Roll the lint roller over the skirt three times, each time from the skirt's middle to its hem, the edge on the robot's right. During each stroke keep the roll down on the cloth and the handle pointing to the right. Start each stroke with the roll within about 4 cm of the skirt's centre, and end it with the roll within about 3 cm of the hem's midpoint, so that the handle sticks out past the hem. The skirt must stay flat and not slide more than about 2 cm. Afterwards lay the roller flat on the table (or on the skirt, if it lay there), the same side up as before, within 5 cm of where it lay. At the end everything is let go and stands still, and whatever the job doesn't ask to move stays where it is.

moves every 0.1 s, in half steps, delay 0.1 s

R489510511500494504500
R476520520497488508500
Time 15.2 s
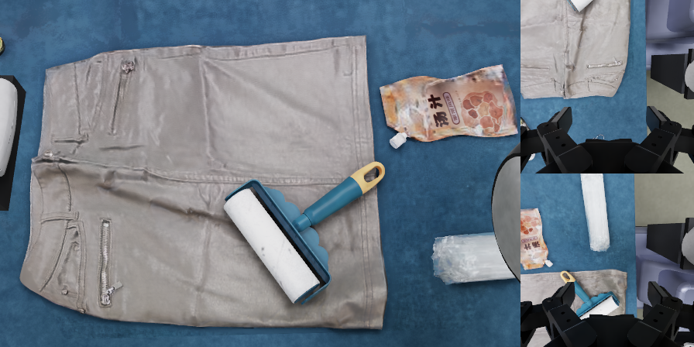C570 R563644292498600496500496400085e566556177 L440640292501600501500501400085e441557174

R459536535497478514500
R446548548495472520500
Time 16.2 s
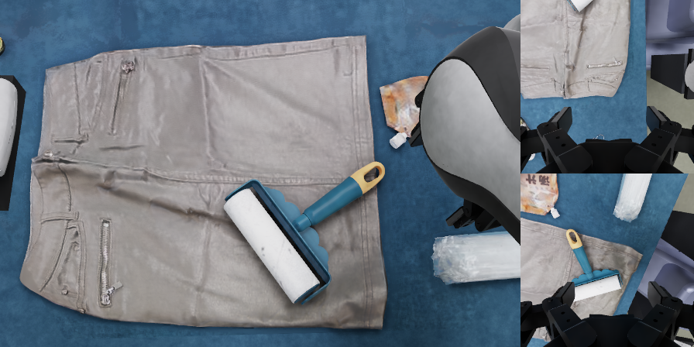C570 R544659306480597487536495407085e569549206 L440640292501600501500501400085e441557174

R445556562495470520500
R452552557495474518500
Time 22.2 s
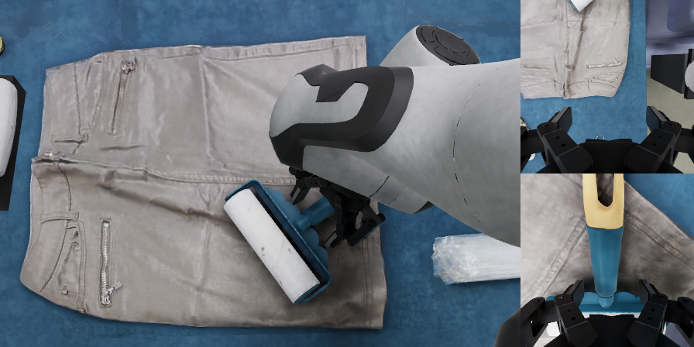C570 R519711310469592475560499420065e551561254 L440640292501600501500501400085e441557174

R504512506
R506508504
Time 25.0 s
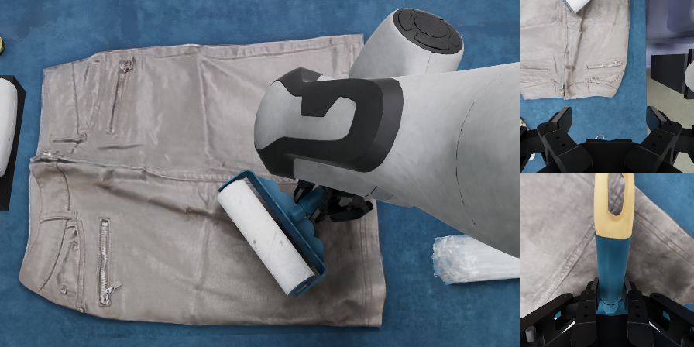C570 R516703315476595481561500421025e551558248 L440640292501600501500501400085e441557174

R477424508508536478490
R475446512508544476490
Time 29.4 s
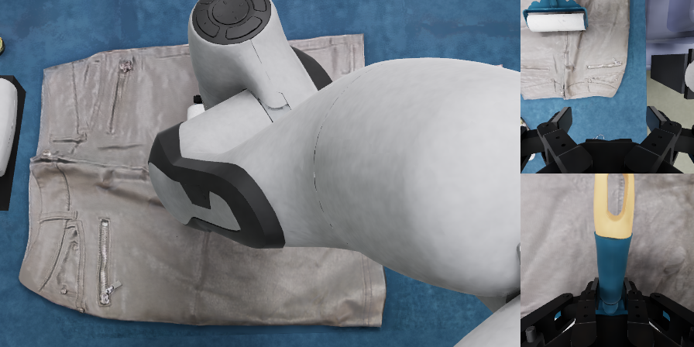C570 R499702329504600500504500400025e538563251 L440640292501600501500501400085e441557174

R528534500499500490490
R556530504499502492490
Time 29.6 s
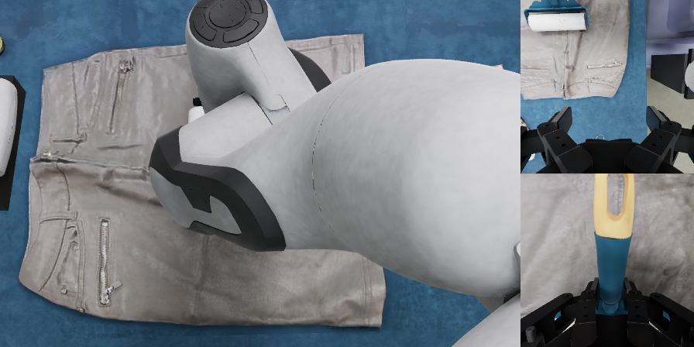C570 R499703328507600500505500400025e538563251 L440640292501600501500501400085e441557174

R584524510
R578520510
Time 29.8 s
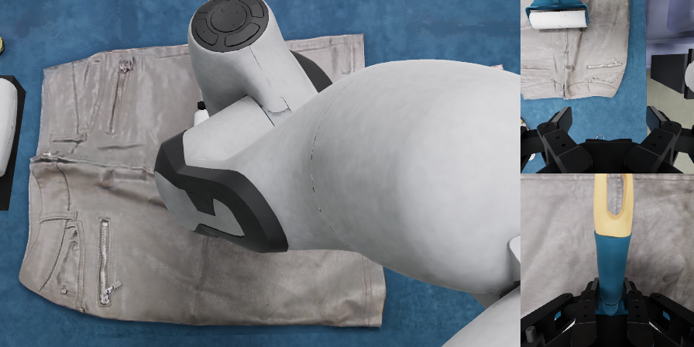C570 R504704328509600500503499400025e539563252 L440640292501600501500501400085e441557174

R584514508
R588510508
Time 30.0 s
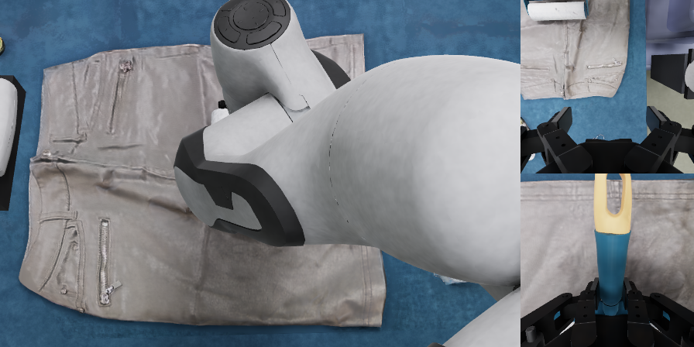C570 R510705329510600498502498400025e540563252 L440640292501600501500501400085e441557174

R594510509504496500490
R580510508
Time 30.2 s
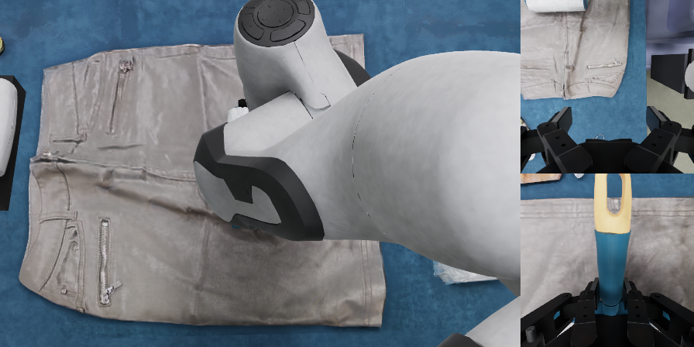C570 R517705329510599498502498400025e542562252 L440640292501600501500501400085e441557174

R580508506
R582508506
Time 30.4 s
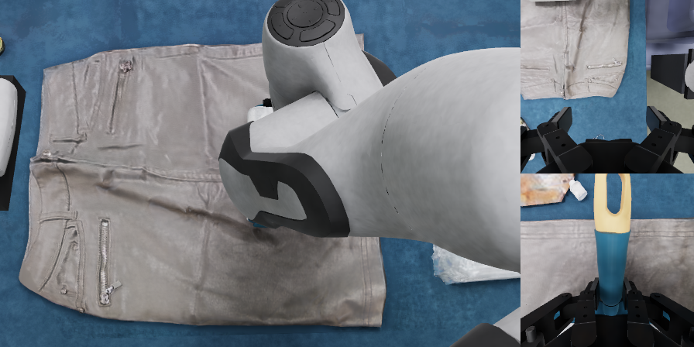C570 R523705329511599499502498400025e544561252 L440640292501600501500501400085e441557174

R590508506
R576506507504496500490
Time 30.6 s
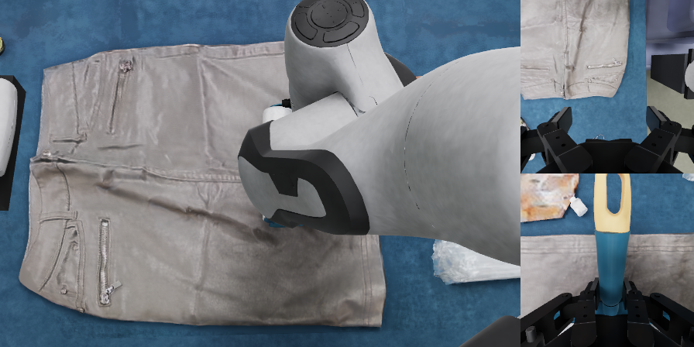C570 R529705329511599499502498400025e546561251 L440640292501600501500501400085e441557174

R580506508
R582506508
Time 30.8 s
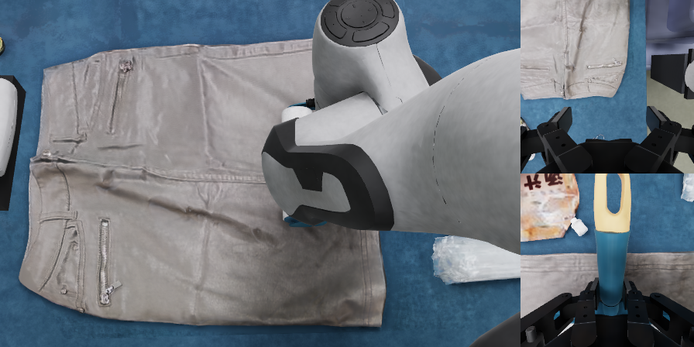C570 R535705330512599499502498400025e548560251 L440640292501600501500501400085e441557174

R590506508
R578506508
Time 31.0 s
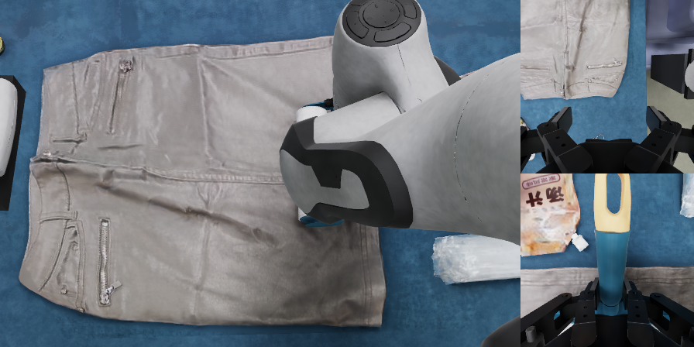C570 R541705330512599499502498400025e550560251 L440640292501600501500501400085e441557174

R582506508504496500490
R584506508
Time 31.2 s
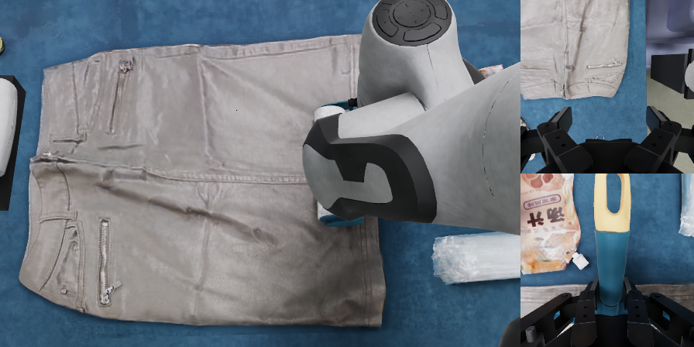C570 R547705330512599498502498400025e552559251 L440640292501600501500501400085e441557174

R591506511
R578506510
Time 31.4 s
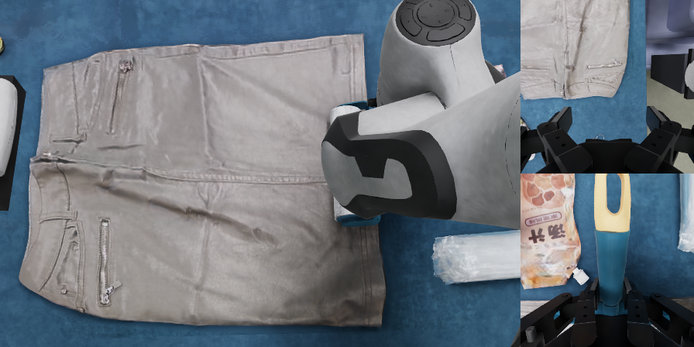C570 R553705330512599498503498400025e553559252 L440640292501600501500501400085e441557174

R533466508504498498490
R487426507
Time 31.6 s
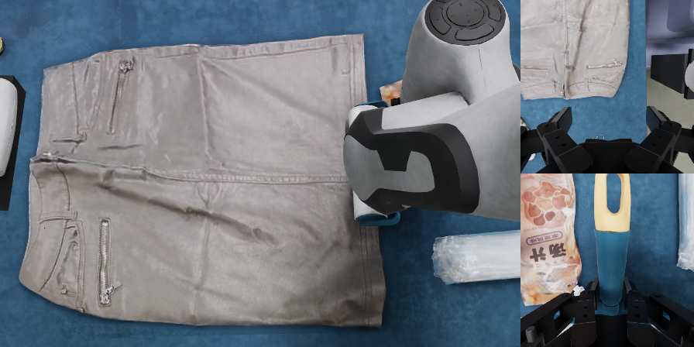C570 R559705330513599498502498400025e555559251 L440640292501600501500501400085e441557174

R442420504504496498490
R414426500502498498490
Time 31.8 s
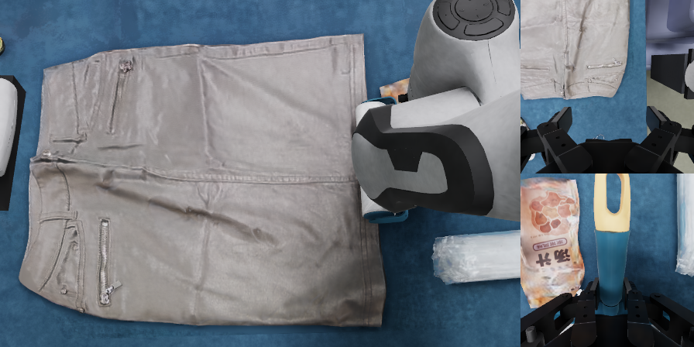C570 R557700331513599500504499400025e556557248 L440640292501600501500501400085e441557174

R406446497
R404470497500500496490
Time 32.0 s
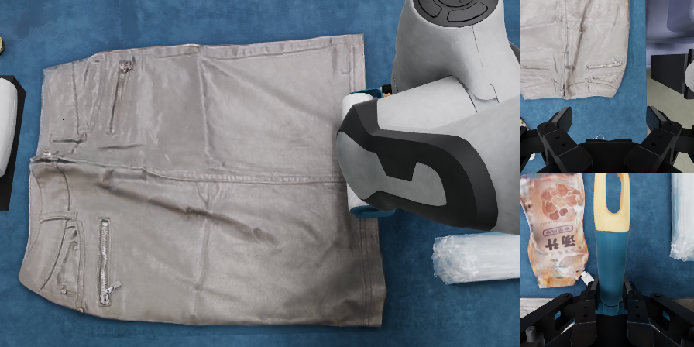C570 R549694330513599501504500400025e556555244 L440640292501600501500501400085e441557174

R406484501
R409492508
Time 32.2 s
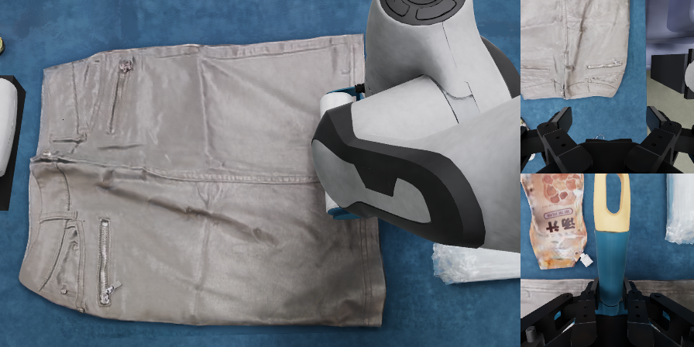C570 R542693329514599501505500400025e555555242 L440640292501600501500501400085e441557174

R407496511500502494490
R405500515500502494490
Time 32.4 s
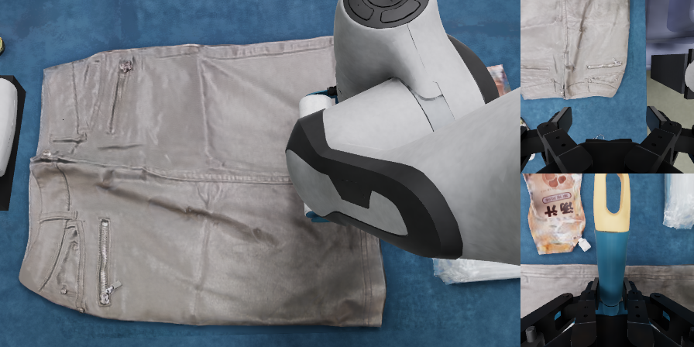C570 R535692328514599501505500400025e553555241 L440640292501600501500501400085e441557174

R405504517500502494490
R403512517498502494490
